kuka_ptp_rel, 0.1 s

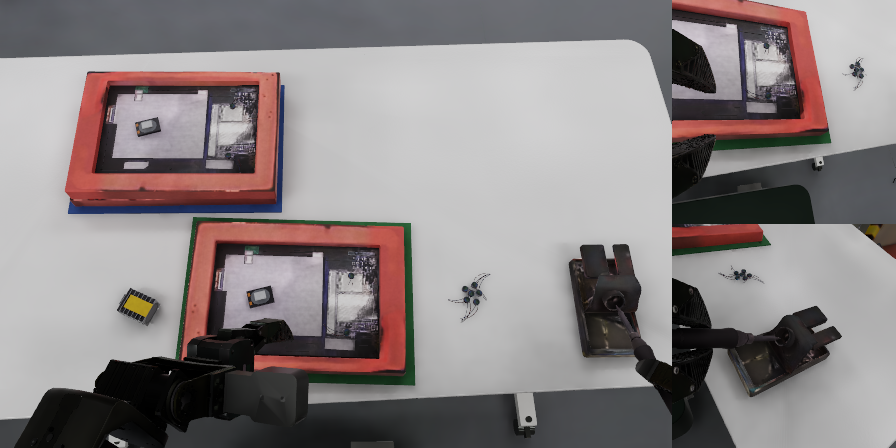R joints 6 -119 59 -125 -135 -10 20, 281 -405 105, 52 35 -78, -30 -78 -55, 19. L joints -10 45 -54 -142 -37 57 -54, 307 45 76, 29 -45 -85, -94 4 -34, 40. Camera 161 -5 859, 39 -2 -92, -1 -100 2

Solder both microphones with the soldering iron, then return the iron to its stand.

R: PTP_REL {A1 0.08, A2 0.52, A3 -0.54, A4 0.65, A5 -0.45, A6 0.79, A7 -0.06}
R: GRIP(0.0)
L: GRIP(40.8)
